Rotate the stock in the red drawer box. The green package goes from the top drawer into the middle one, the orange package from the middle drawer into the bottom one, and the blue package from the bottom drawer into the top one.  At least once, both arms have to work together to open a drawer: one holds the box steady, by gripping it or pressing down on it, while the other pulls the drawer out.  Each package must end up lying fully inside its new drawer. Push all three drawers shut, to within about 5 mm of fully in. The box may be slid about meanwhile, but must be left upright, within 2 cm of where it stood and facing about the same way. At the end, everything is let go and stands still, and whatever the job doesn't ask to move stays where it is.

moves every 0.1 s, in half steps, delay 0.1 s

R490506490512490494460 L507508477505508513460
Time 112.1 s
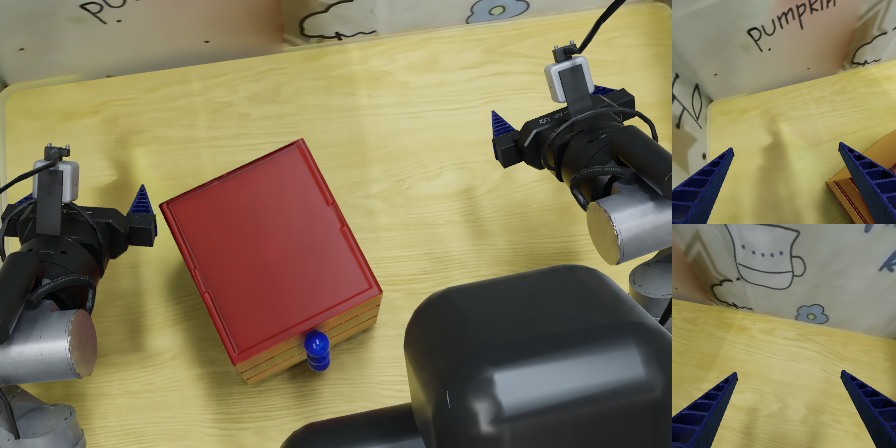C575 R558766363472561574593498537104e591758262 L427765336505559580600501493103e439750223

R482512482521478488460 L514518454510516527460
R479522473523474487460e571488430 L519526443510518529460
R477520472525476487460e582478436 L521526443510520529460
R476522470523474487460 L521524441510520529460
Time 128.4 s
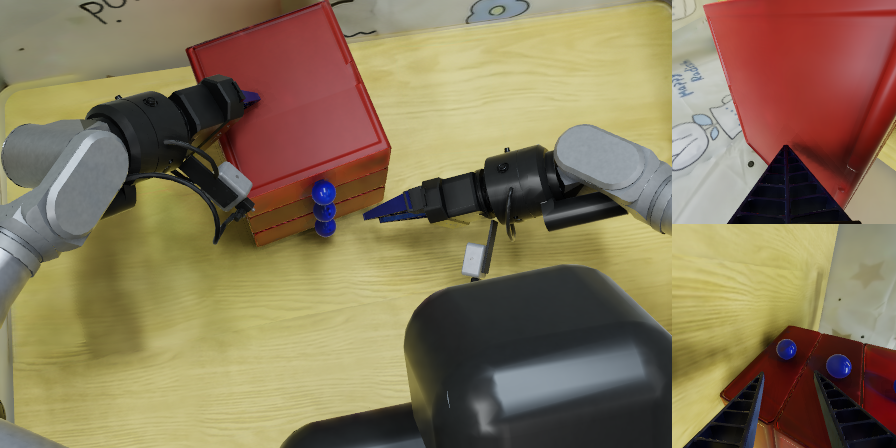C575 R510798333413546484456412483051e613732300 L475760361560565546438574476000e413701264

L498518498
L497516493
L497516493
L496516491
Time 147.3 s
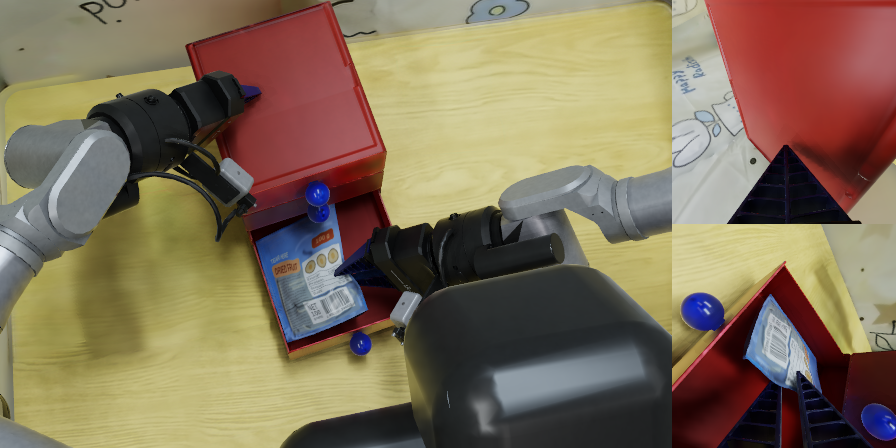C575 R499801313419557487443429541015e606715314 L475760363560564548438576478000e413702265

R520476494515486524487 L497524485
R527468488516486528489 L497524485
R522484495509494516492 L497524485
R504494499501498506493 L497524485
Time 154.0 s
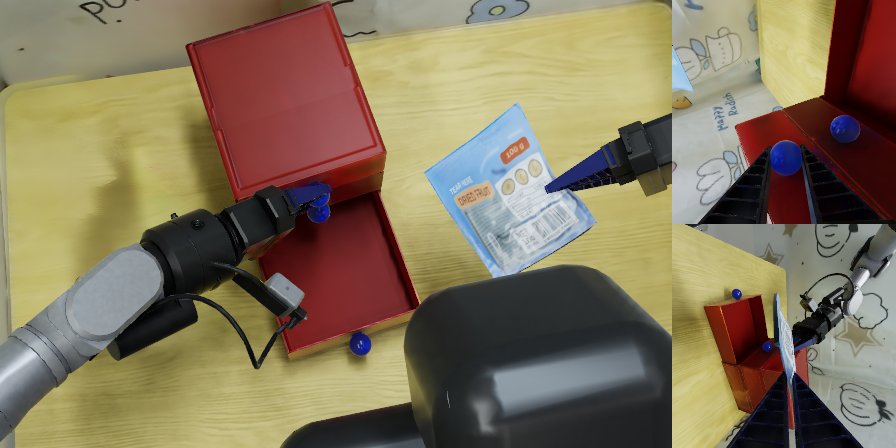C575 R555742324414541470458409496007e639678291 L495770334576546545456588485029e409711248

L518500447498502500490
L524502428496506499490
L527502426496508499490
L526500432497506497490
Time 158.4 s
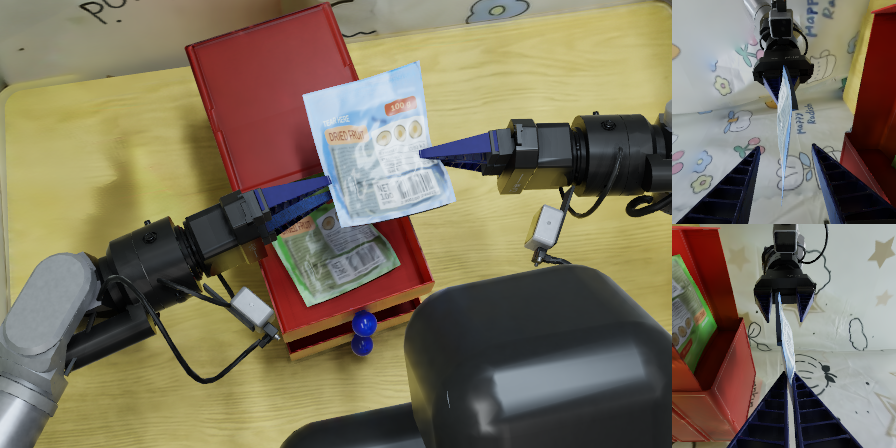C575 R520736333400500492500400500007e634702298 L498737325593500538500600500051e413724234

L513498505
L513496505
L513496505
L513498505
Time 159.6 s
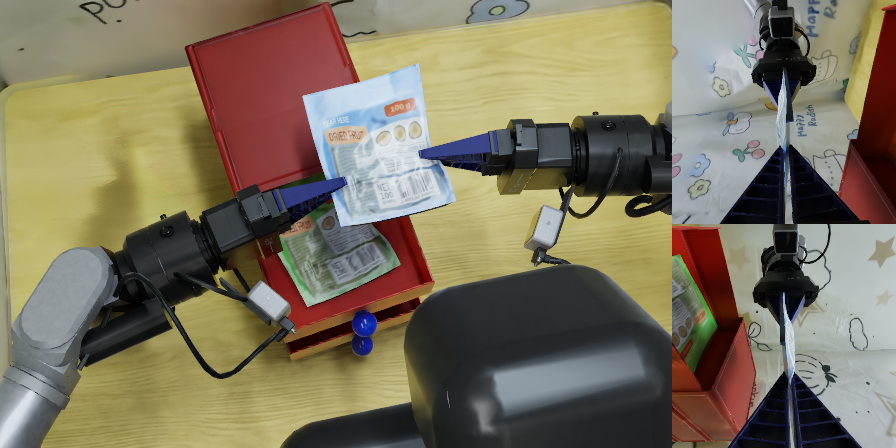C575 R520736333400501492500400500006e634703297 L501736326593500538500600500006e413725236

R500498500500500500495 L500500500500500500495
R500498500500500500495 L500500500500500500495
L500500500500500500495
hold
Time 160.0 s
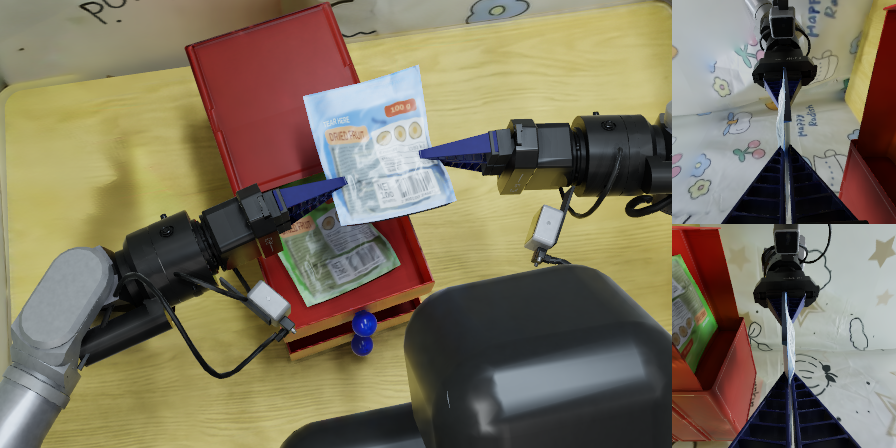C575 R520736333400501492499400500005e634703297 L502736326593500538500600500006e413725236

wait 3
R500500500500500500540
R500500500500500500540
R500502500500500500537
R502502500500500500517
R502502500500500500506
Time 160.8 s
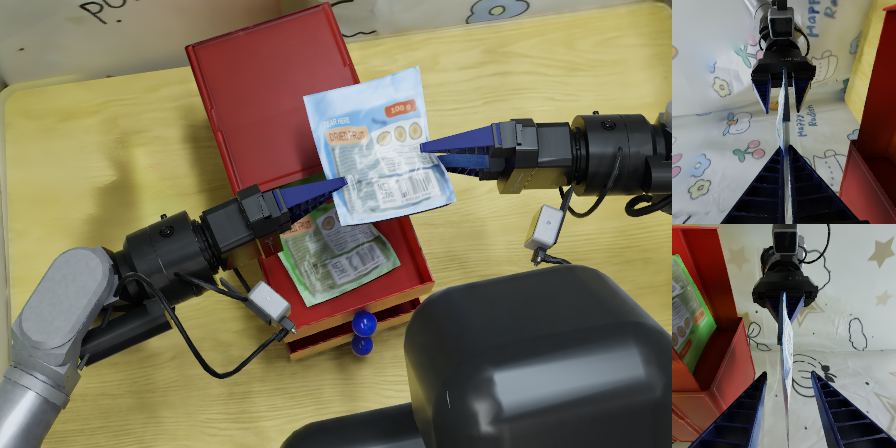C575 R520735333400500492500400500048e634703297 L502736326593500538500600500007e413725236

hold
hold
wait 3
R518502500495502497500 L479508520500498502494
R535504500491504496500 L458516542499496504494
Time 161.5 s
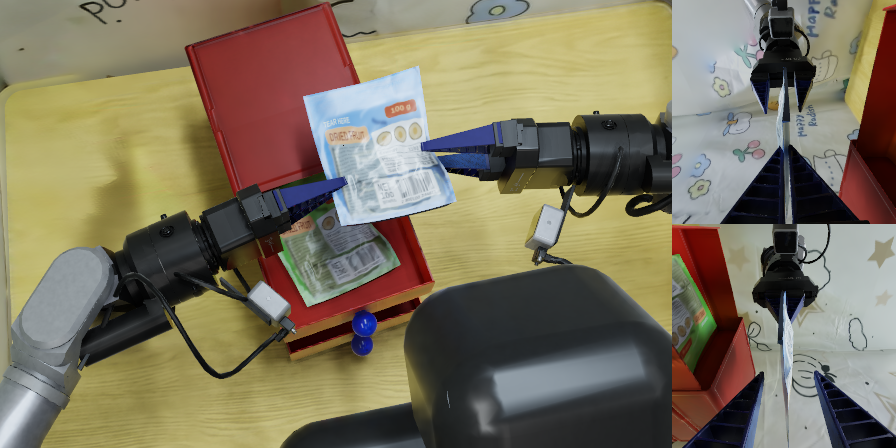C575 R520736333400501492499400500051e635702297 L501737327593500538500600500007e413725237

R539504501491504496500 L455514545
R519504496486508491500 L457512546500496502494
R508506494480512487500 L454514549499496504494
R501504488482510488500 L457514546499496504494
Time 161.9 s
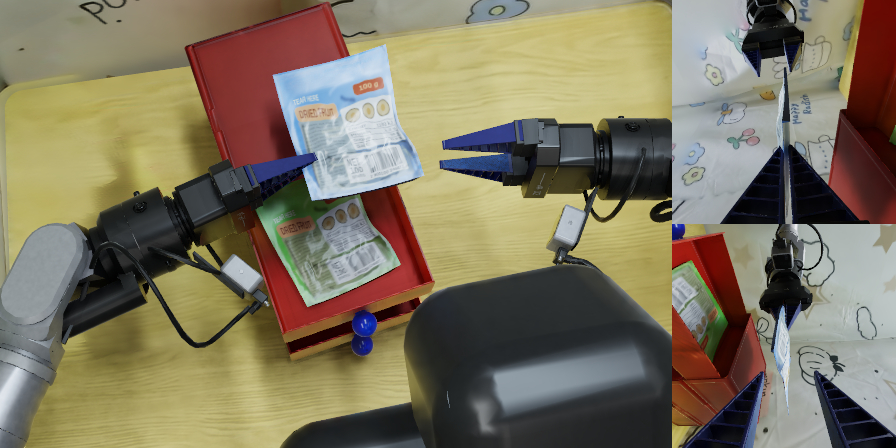C575 R526737333400505497494401509051e638697294 L492740335592503540497600499007e414725241

R498506489480510487500 L455516545499496504494
R496504489478512487500 L453518547499496504494
R496504489482510490500 L455516545499494504494
R494504488482510488500 L457514546
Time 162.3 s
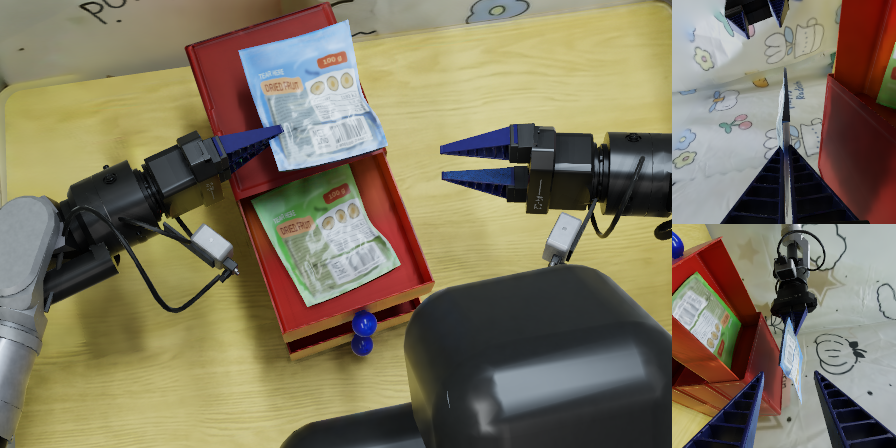C575 R526738332401514503487403523051e640692291 L484743343590505542495600498007e415725247

R494506490478512487500 L455516547499496504494
R494502488482510490500 L455514545499494504494
R494504488479512485500 L463526537
R492506488473516482500 L470542532500498502494
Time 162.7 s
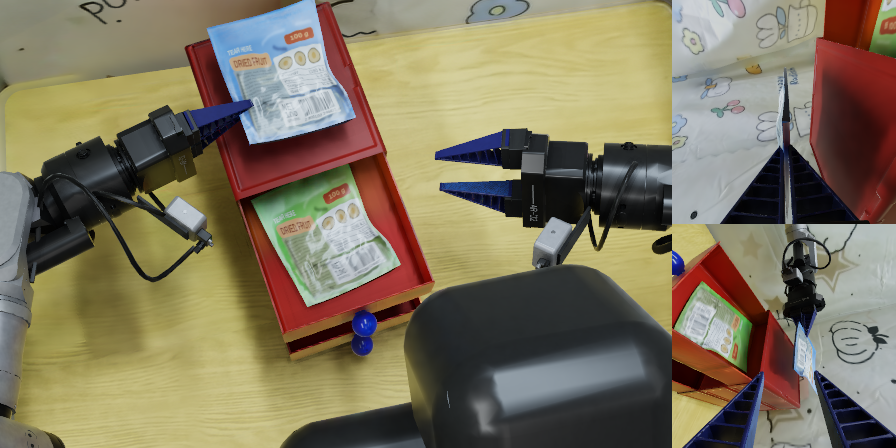C575 R525740330403524509481410539051e641686289 L474746353589508545493600498007e418725255

R491506486476516480500 L481542520
R491508484476516478500 L492532508
R491508486477514476500 L500526500
R489508487479514475500 L500522500
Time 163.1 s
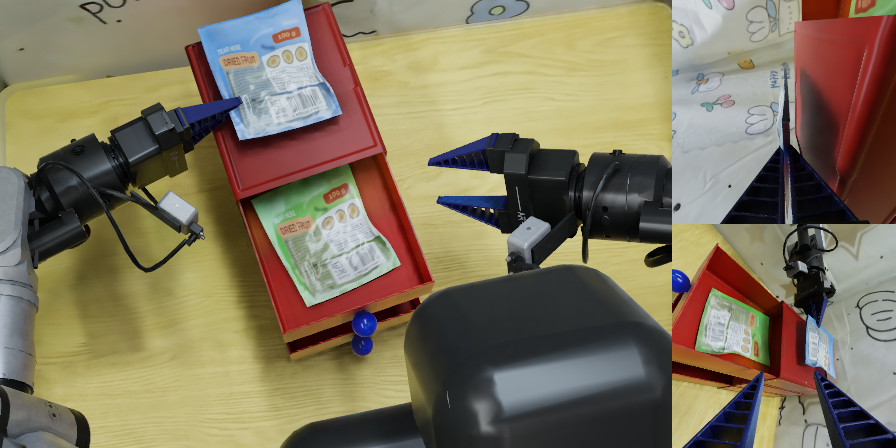C575 R524742327410541514475423559051e640678290 L471754356588509546492600497007e422727260

R490510490480516471500 L500518500
R489510487478516469500e447426535 L500524500
R490512488479516467500e443436536 L500524500
R492510490485512468500 L500522500
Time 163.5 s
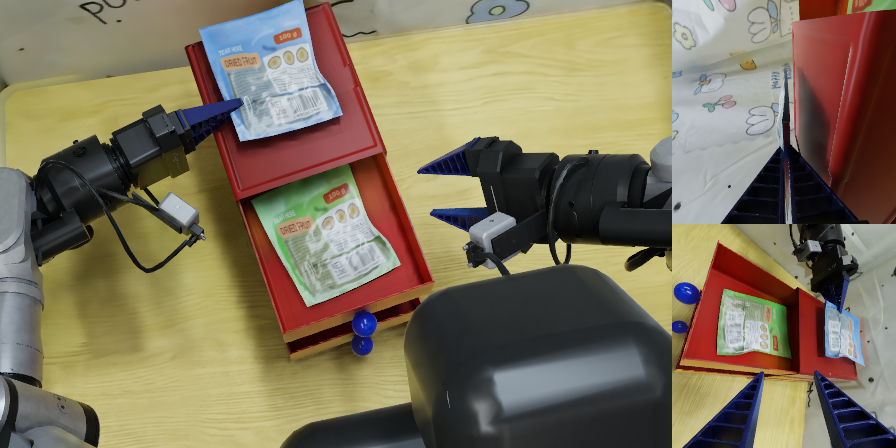C575 R522745325421560516469440574051e631666297 L471754357589506546493600499006e423728262

R490510492485510468500 L500522498
R489510493487510468500 L498522498
R488510497489512467500e432478538 L498522498
R488510497489510467500e430490540 L500522498
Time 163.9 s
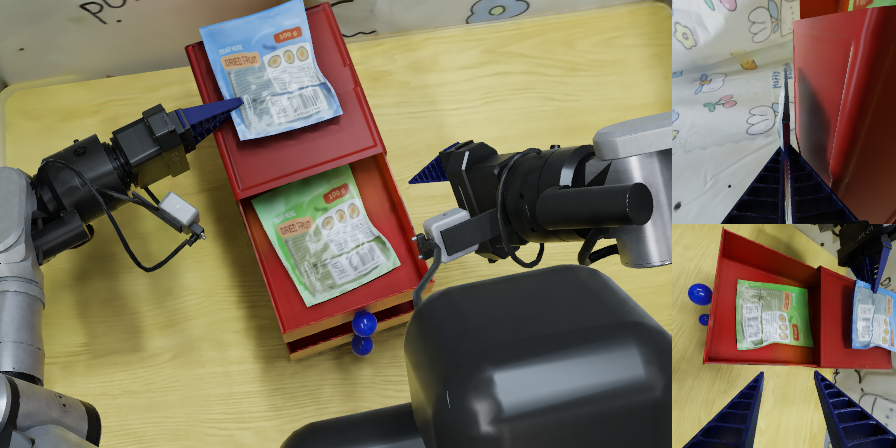C575 R521748323440578514464457583051e617656304 L471754357589506546494600499006e423728262

R484508496489508467500 L500522498
R486510499489510465500 L498522498
R485508501491510465500e414506536 L498522498
R485508501491508467500e420524537 L500522498
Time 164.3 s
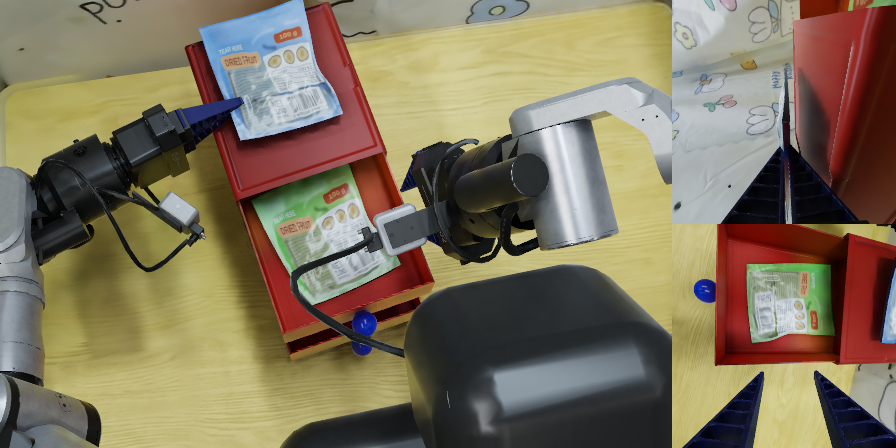C575 R519751322460591510462473588051e602653310 L471754357589506546494600499006e423728262

R484510496488508471500 L500522498
R486508499492508474500 L498522498
R490506500495508478500e446530521 L498522498
R492504500494506480500e454540522 L499522496
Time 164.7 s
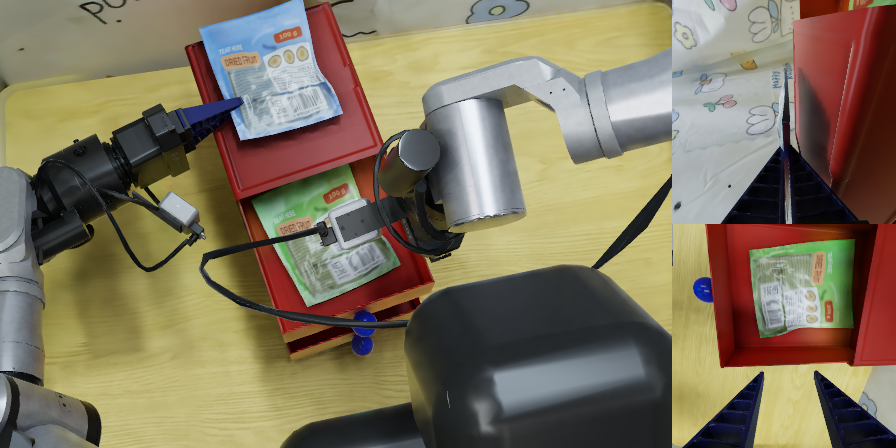C575 R517754321484599505463489592051e584657316 L471754357589506546494600499006e423728262

R490508498492506480500 L499522496
R490506498492506480500 L500522498
R494504499495504487500e465530509 L500522498
R498500502499502494500e490524508 L499522496
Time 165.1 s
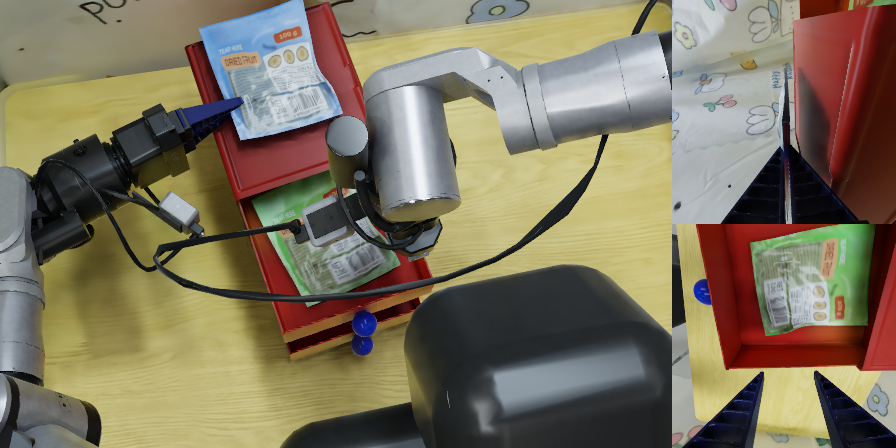C575 R516755321498600501465499594051e575662318 L471754357589506546494600499006e423728262

L499522496
L498522498
L498522498
L499522496
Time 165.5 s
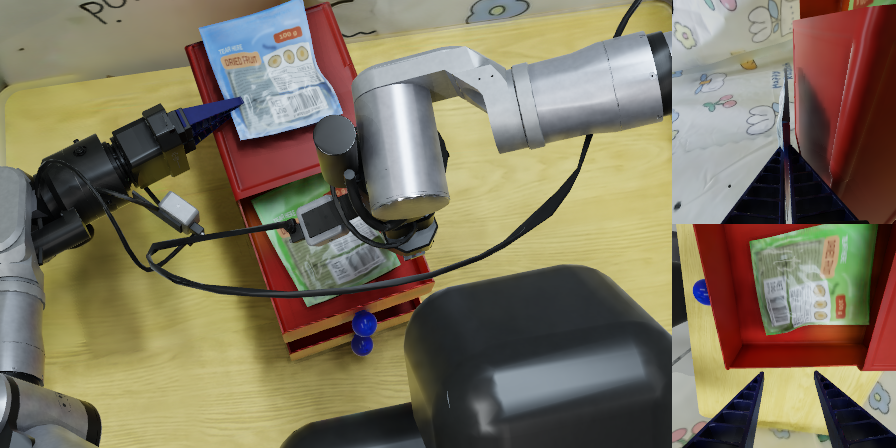C575 R515755321500600500466500594051e572665319 L471754357589506546494600499006e423728262

L499522496
L498522498
L498522498
R498522510504502491500 L499522496
R498544518507502479500 L499522496
R501556513504502484500 L498522498
R502552509501502494500e485548511 L499522496
R503544503e497546512 L499522496
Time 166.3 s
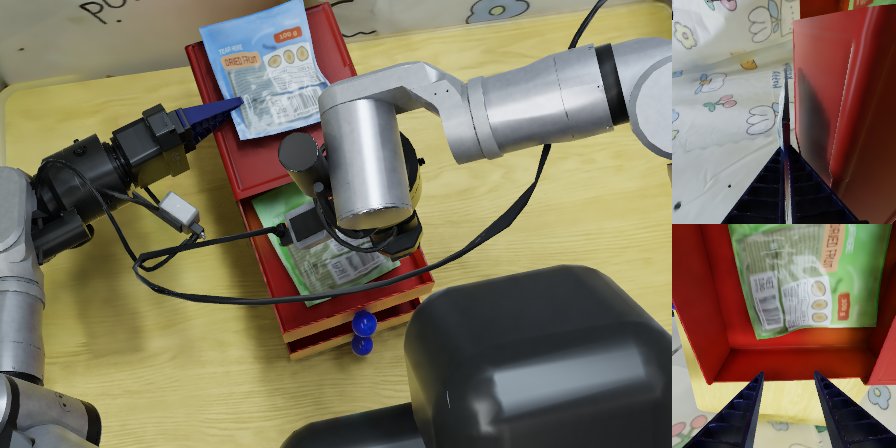C575 R515762323509600503467500594051e565669319 L471754357589506546494600499006e423728262

R499526494 L499522496
R500518498 L499522496
R500522500 L498522498
R502524500 L498522498
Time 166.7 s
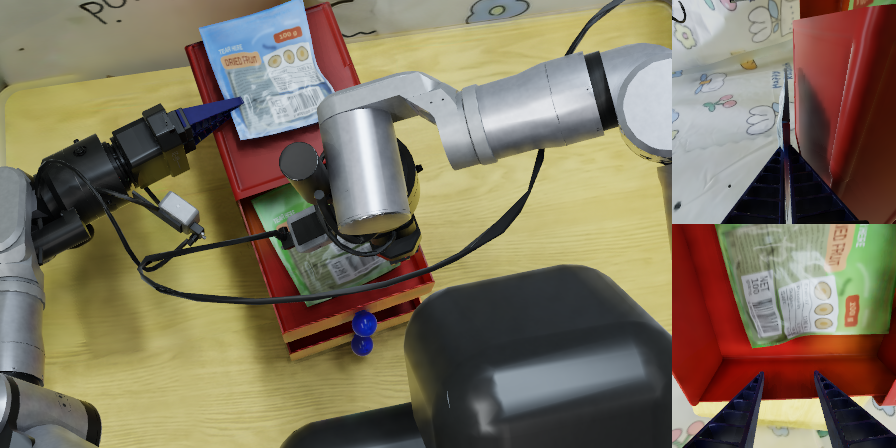C575 R515769323510599503467500594051e565675321 L471754357589506546494600499006e423728262

R500520500 L499522496
R500514500 L499522496
R500514498 L499522496
R502514500 L499522496
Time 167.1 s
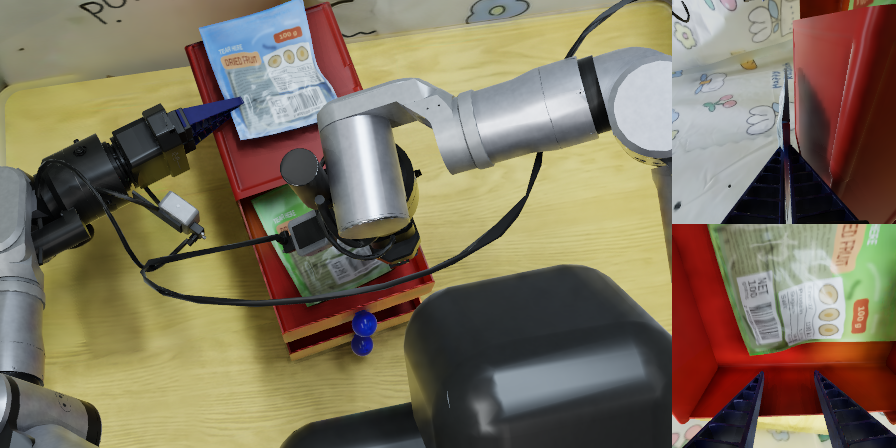C575 R515772323510599503467500594051e564677321 L471754357589506546494600499006e424728262

R502514500 L499522496
R500512500 L499522496
R500508500 L499522496
L499522496
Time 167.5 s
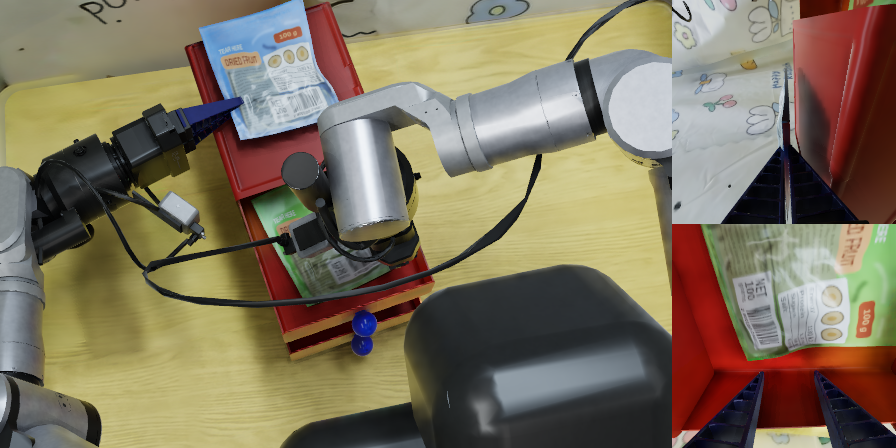C575 R515775323510599503467500594051e564678321 L471754357589506546494600499006e423728262

L499522496
L499522496
L499522496
L499522496
L499522496
L499522496
R500504500 L499522496
R500506500 L499522496
R500508498 L499522496
R500510498 L499522496
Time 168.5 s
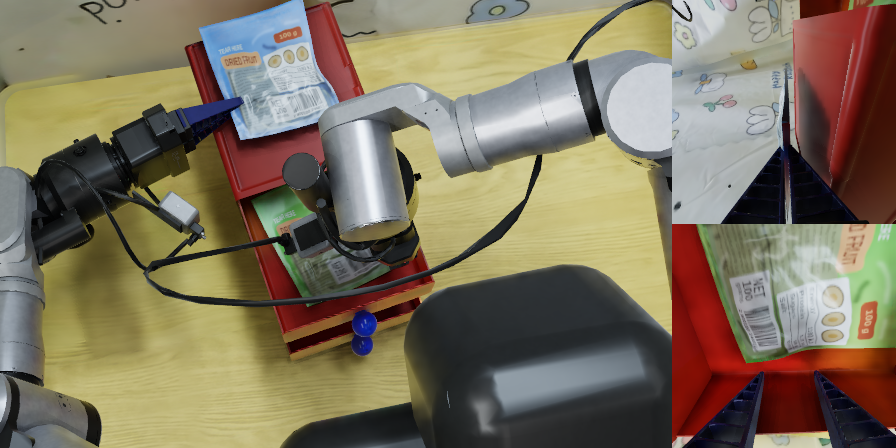C575 R516776324510599503467500594051e564679321 L471754357589506546494600499006e423728262

R500510498 L499522496
R500510498 L499522496
R500508500500498498500 L499522496
R500510500 L499522496
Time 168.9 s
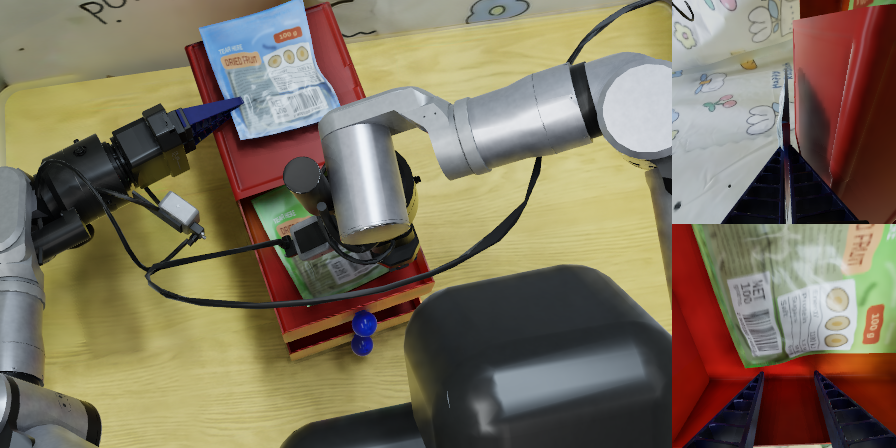C575 R516778323510599503467500594051e564680321 L471754357589506546494600499006e423728262

R500510498 L499522496
R500500500 L499522496
L499522496
L499522496
L499522496
R495498497499500506500 L499522496
R489498493495500511500 L499522496
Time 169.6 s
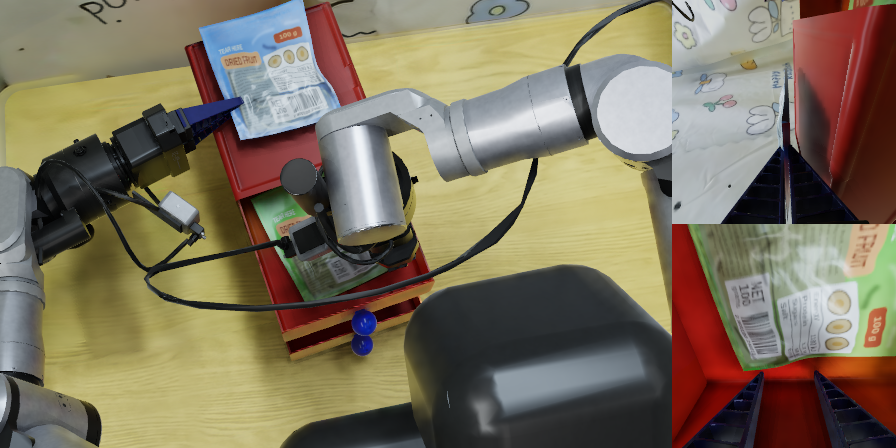C575 R515778324510599504466500594051e563680321 L471754357589506546494600499006e423728262

R479498491495500515500 L499522496
R475498492495500515500 L499522496
R477498493495500513500 L499522496
R481500494498500510500 L499522496
